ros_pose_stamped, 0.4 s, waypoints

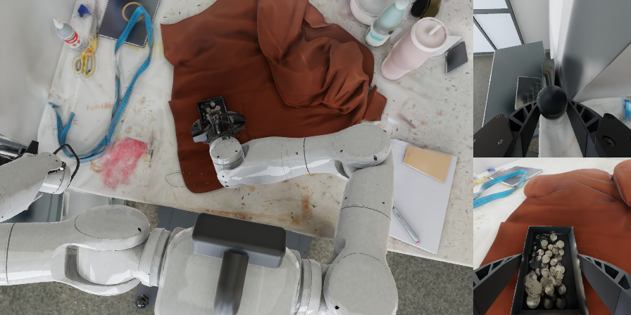R 362 130 33, 62 33 -71, 46 -89 -1, 88. L 113 641 92, 6 70 -71, 100 -7 1, 44. Camera 98 10 1072, 15 3 -99, 19 -98 0
right_pose: {position: {x: 0.3619, y: 0.1296, z: 0.0333}, orientation: {x: -0.899, y: -0.219, z: -0.367, w: 0.095}}
right_gripper: {position: 0.0876}
left_pose: {position: {x: 0.1131, y: 0.6407, z: 0.0921}, orientation: {x: -0.677, y: -0.630, z: -0.280, w: 0.257}}
left_gripper: {position: 0.0437}

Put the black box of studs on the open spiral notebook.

right_pose: {position: {x: 0.3624, y: 0.1297, z: 0.0333}, orientation: {x: -0.899, y: -0.218, z: -0.366, w: 0.095}}
right_gripper: {position: 0.0781}
left_pose: {position: {x: 0.1130, y: 0.6407, z: 0.0922}, orientation: {x: -0.677, y: -0.630, z: -0.280, w: 0.257}}
left_gripper: {position: 0.0000}
